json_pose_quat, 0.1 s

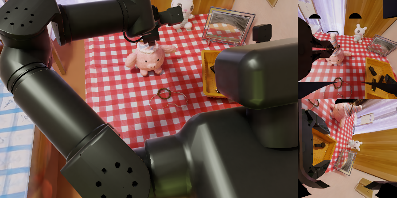R 484 -243 151, 82 10 -56, 14 -99 2, 108. L 564 73 200, 56 -16 -81, -83 -6 -56, 5. Camera -88 208 807, 53 -10 -84, -19 -98 1
{"right": {"position": [0.484, -0.243, 0.151], "rotation": [0.024, -0.882, -0.067, -0.466], "gripper": 0.108}, "left": {"position": [0.564, 0.073, 0.200], "rotation": [0.150, -0.676, 0.671, -0.266], "gripper": 0.005}}

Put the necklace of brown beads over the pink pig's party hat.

{"left": {"position": [0.548, 0.072, 0.170], "rotation": [0.146, -0.676, 0.673, -0.263], "gripper": 0.000}}
